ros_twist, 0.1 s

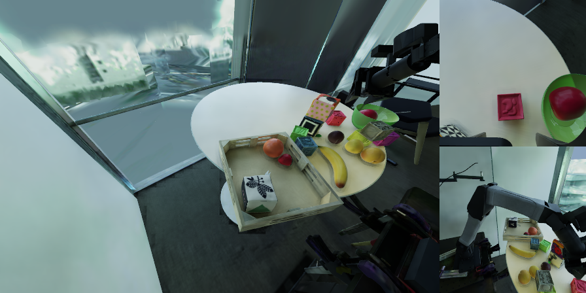R 428 -335 144, 48 -49 -73, -71 -70 1, 66. Camera 307 422 423, 58 -39 -72, -56 -83 0

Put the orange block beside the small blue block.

twist: {linear: {x: -0.006, y: 0.004, z: -0.063}, angular: {x: 0.03, y: 0.04, z: 0.02}}
gripper: {position: 0.066}
